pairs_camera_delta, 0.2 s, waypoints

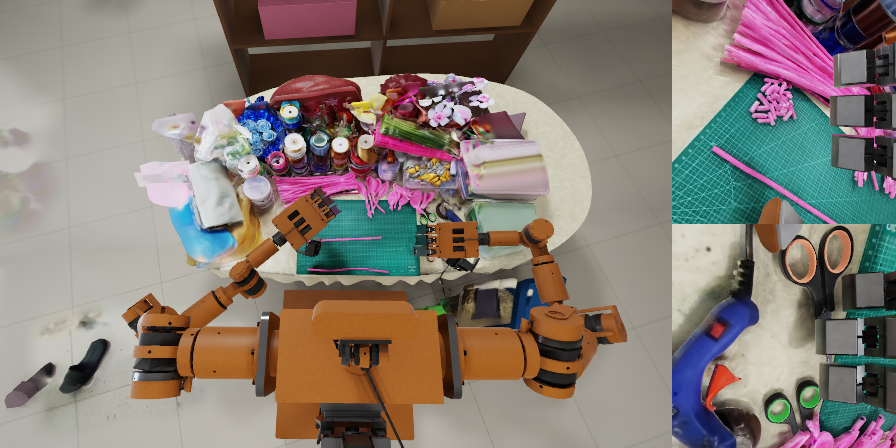R 371 104 1297, 21 17 96, 62 74 -27, 40, tips -131 -52 133, -154 -108 118, -115 -125 123, -94 -153 115. L -62 22 1209, -11 28 95, 5 -96 29, 57, tips -135 57 130, -150 122 128, -127 150 128, -101 174 116. Camera 1271, 0 -34 -94

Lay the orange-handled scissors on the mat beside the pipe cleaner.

R: position x=+0 y=-5 z=-15 rotation rx=+0.4 ry=-0.3 rz=+0.4 grip=-1 thumb thumb_x=+0 thumb_y=+0 thumb_z=+0 index index_x=-1 index_y=+0 index_z=+0 middle middle_x=+0 middle_y=+0 middle_z=+0 ring ring_x=+0 ring_y=+0 ring_z=+0 | L: grip=-1 thumb thumb_x=+0 thumb_y=+0 thumb_z=+0 index index_x=+0 index_y=+0 index_z=+0 middle middle_x=+0 middle_y=+0 middle_z=+0 ring ring_x=-1 ring_y=+1 ring_z=+0
